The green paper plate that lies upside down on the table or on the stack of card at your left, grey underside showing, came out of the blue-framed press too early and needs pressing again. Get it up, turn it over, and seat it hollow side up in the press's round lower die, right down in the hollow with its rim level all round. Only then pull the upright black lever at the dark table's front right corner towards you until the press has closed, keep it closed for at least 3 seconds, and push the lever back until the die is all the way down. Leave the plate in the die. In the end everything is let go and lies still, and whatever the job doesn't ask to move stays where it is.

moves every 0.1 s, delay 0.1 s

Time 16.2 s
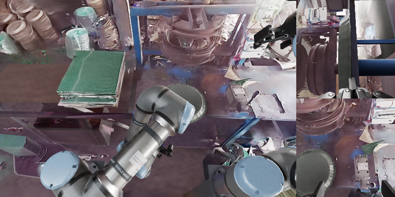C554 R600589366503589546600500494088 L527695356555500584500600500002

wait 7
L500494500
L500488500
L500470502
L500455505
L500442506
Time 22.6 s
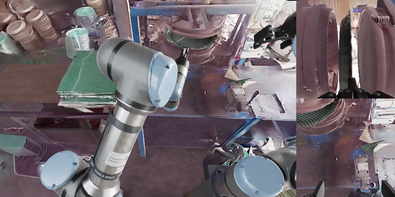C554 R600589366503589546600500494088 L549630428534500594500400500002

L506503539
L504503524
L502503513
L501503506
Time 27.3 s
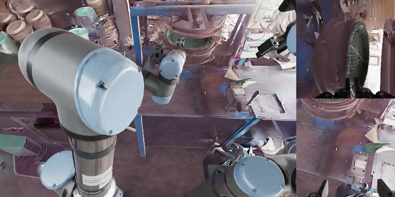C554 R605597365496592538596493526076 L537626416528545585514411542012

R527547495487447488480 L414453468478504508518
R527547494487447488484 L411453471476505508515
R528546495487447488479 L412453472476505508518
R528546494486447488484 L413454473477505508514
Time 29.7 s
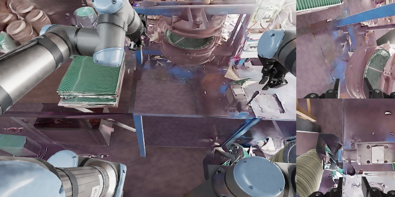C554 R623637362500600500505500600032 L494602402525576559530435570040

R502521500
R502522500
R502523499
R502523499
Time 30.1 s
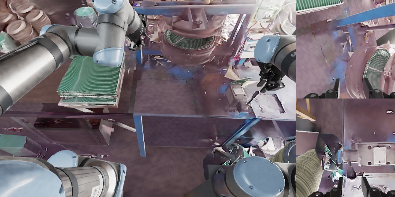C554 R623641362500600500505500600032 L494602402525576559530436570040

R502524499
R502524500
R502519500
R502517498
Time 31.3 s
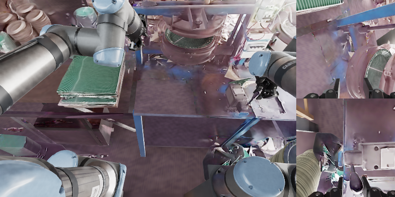C554 R624651360500600502505498600033 L494602402525577559530436570040

R500502489507501500500
R500502489508500500500
R500502489508500500500
R500502489508500500500
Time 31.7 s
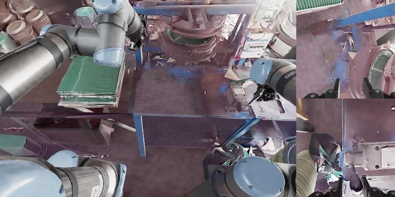C554 R624652357500600509505491599033 L494602402525577559530436570040

R500502489508500500500
R500503489508500500500
R500503489509500500500
R500503489509500499500
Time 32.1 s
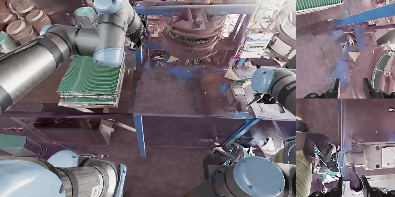C554 R624652355500599516505484599033 L493602402525577559530436570040

R500503489509500499500
R500503491506501500500
R500503491506501500500
R500503492506500500500
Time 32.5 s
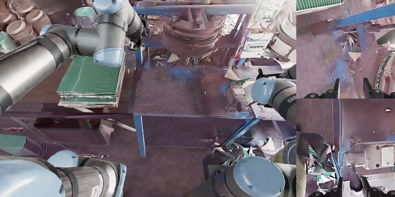C554 R624653353501597523505477597033 L493602402525577559530436570040

R500502493505500500500
R500503492505500500500
R500502493505500500500
R500502493505500500500
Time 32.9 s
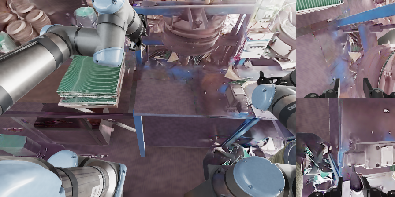C554 R623653352501596528505472596033 L494602402525577559530436570040

R500502494504500500500
R500502494504500500500
R500502495504500500500
R500502495503501500500
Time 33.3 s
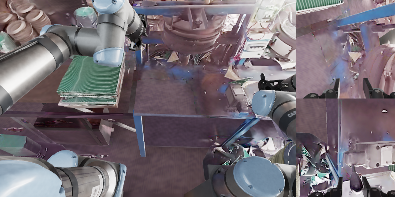C554 R623653351502595531505468595033 L494602402525577559530436570040

R500502495503501500500
R500502495503501500500
R500502495503500500500
R501502495503500500500
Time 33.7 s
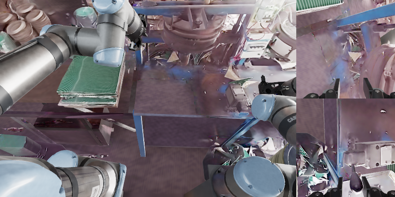C554 R623654350502594534505466594033 L494602402525577559530436570040

R501502495
R501502495502500500500
R501502496
R500502496
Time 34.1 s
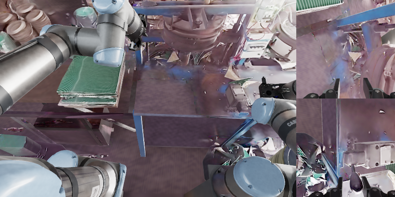C554 R623654350502593537505463593033 L494602402525577559530436570040

R500500500
hold
hold
hold
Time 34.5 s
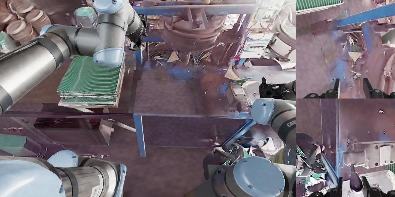C554 R623654350502593537505463593033 L494602402525577559530436570040

hold
hold
hold
hold
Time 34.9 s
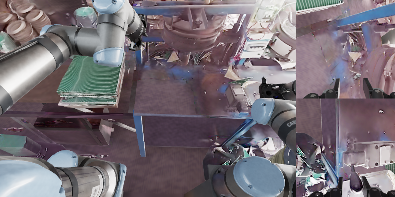C554 R623654350502593537505463593033 L494602402525577559530436570040

hold
hold
hold
hold
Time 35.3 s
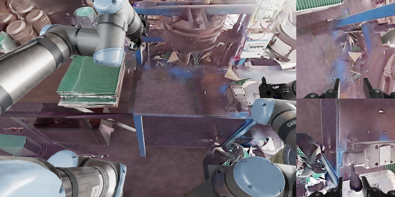C554 R623654350502593537505463593033 L494602402525577559530436570040

hold
hold
hold
hold
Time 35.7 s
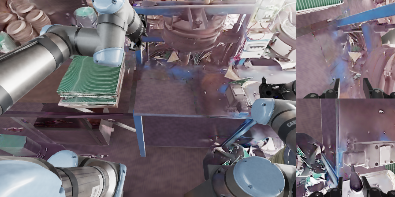C554 R623654350502593537505463593033 L494602402525577559530436570040

hold
hold
hold
hold
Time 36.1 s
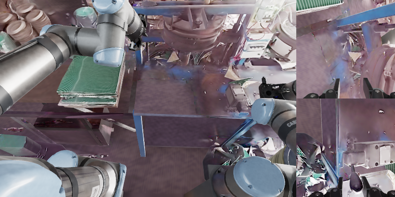C554 R623654350502593537505463593033 L494602402525577559530436570040

hold
hold
hold
hold
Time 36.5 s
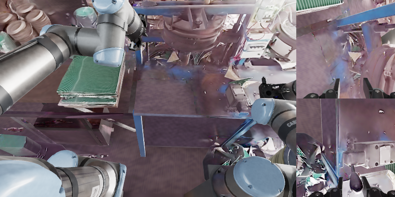C554 R623654350502593537505463593033 L494602402525577559530436570040

hold
hold
hold
hold
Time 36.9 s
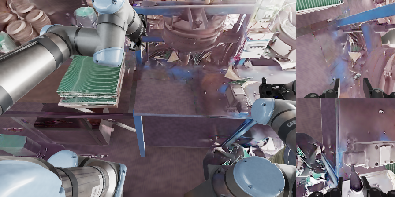C554 R623654350502593537505463593033 L494602402525577559530436570040

hold
hold
hold
hold
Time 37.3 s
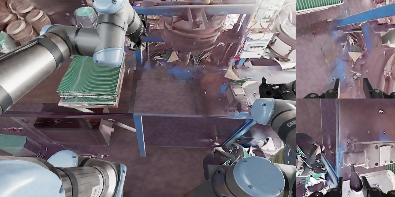C554 R623654350502593537505463593033 L494602402525577559530436570040

hold
hold
hold
hold
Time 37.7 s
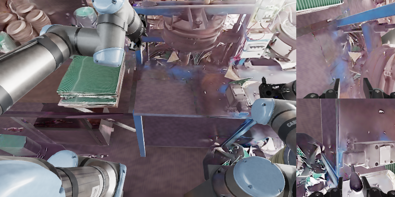C554 R623654350502593537505463593033 L494602402525577559530436570040

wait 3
R500500501
R500499502
R501498505
R501497507
R501497509
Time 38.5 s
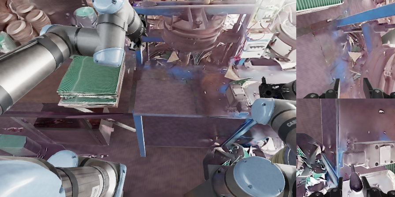C554 R623654350502593537505463593032 L494602402525577559530436570040

R501496509
R501496510499500500500
R501496510498500500500
R501496510496500500500
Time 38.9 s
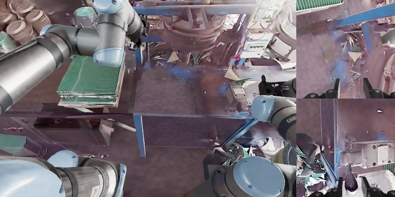C554 R624653352502593536505463593032 L494602402525577559530436570040

R500497510495500500500
R500496511494500500500
R500496511493500500500
R500496511492500501500
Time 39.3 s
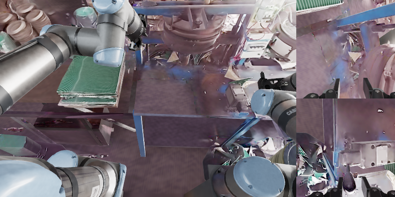C554 R624653354502595532505467594033 L494602402525577559530436570040

R500496511492500501500
R500496511492499501500
R500497512492499500500
R500497512492499500500
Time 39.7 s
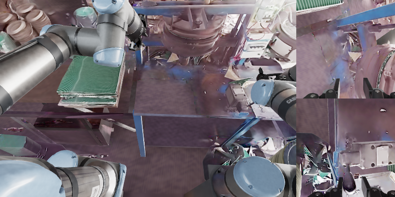C554 R624652356501597526505474597033 L494602402525577559530436570040

R500497512491500500500
R500497512491500500500
R500498512491500500500
R500498512491500501500
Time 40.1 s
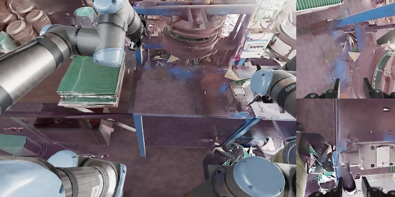C554 R624652358501598518505482598033 L494602402525577559530436570040

R500498512492500501500
R500498512492500501500
R500499512491500500500
R500499512492500500500
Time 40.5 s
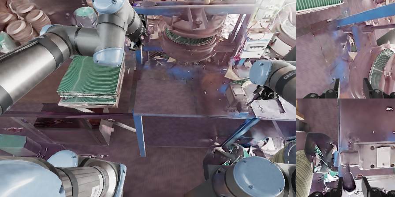C554 R624652360500599510505490599033 L494602402525577559530436570040

R500499511492500500500
R500499511493500500500
R500499509494500500500
R500499508495500500500
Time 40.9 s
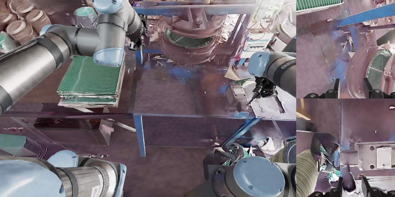C554 R624652362500600503505497600033 L494602402525577559530436570040

R500499507497500500500
R500499506
R500499505
R500498503
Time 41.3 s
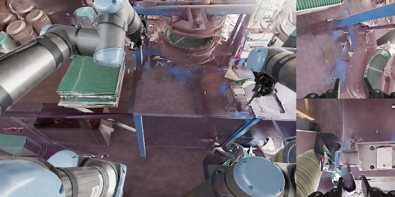C554 R624652363500600499505501600033 L494602402525577559530436570040

R500498501
R500493498
R500488494
R500487494
R500484495500500500506
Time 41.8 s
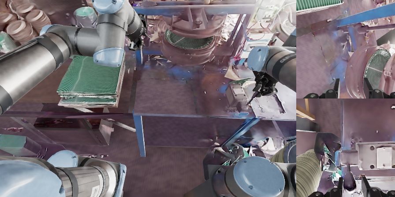C554 R624651363500600499505501600032 L494602402525577559530436570040

R500481497500500500506
R500478499500500500506
R500476500500500500506
R500475500
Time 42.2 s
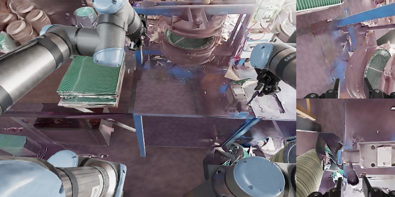C554 R624647361500600499505501600037 L494602402525577559530436570040

R500476501
R500476501501500500523
R500475501501500500523
R500475501501500500523
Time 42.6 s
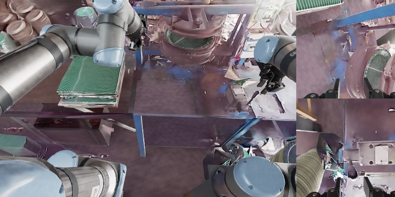C554 R624641361500600499505501600039 L494602402525577559530436570040

R500474501501500500523
R500474501500500500516
R500473501
R500476501
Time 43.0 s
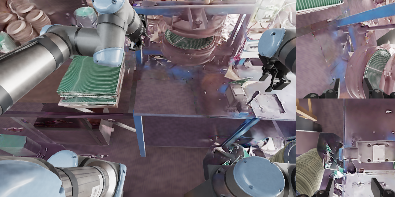C554 R624635361500600499505501600062 L494602402525577559530436570040

R500476501500500500509
R500476501501500500509
R500480501501500500509
R500485501501500500509
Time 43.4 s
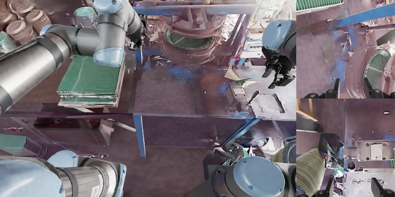C554 R624630361500600499505501600064 L494602402525577559530436570040

R500490501
R500494501
R500496501
R500498501
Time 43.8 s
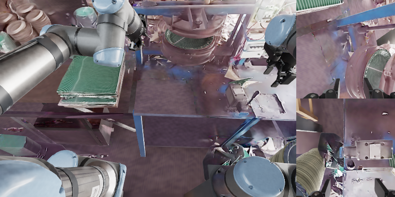C554 R624627361500600499505501600071 L494602402525577559530436570040

hold
hold
hold
hold
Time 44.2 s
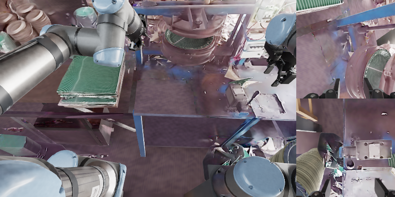C554 R624626362500600500505500600071 L494602402525577559530436570040

hold
hold
hold
hold
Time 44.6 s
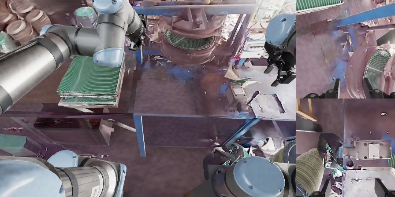C554 R624626362500600500505500600071 L494602402525577559530436570040

hold
hold
hold
hold
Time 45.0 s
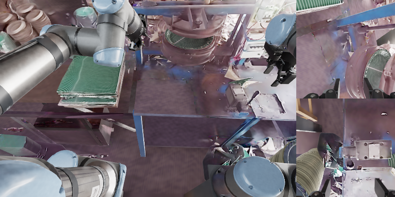C554 R624627362500600500505500600071 L494602402525577559530436570040

hold
hold
hold
hold
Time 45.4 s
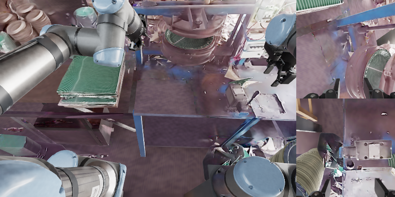C554 R624627362500600500505500600071 L494602402525577559530436570040

done
